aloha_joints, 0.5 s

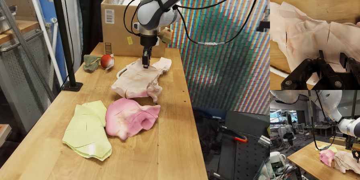R joints -16 29 -4 -103 2 132 -37, 614 -224 85, -1 -1 -100, -26 96 0, 36. Camera 296 519 496, 37 -74 -56, -88 -47 4
[-0.287, 0.514, -0.066, -1.798, 0.038, 2.311, -0.641, 0.42]

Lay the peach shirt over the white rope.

[-0.295, 0.552, -0.058, -1.789, 0.048, 2.350, -0.666, 0.82]
